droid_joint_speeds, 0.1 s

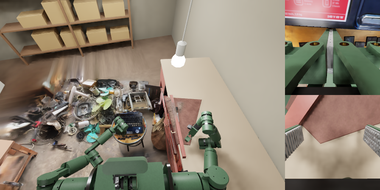R joints 158 -65 65 113 88 -146 -146, 320 -428 301, 1 3 -100, 66 -75 -1, 85. L joints -122 -110 135 -61 -9 97 -52, 470 136 17, 0 0 -100, 5 -100 0, 0. Camera -52 -70 1307, 63 -1 -78, -4 -100 -2

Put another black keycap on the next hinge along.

[0.00, 0.00, 0.00, 0.00, 0.00, 0.00, 0.00, 0.00, 0.00, 0.00, -0.01, -0.04, 0.00, 0.05, -0.01, 1.00]
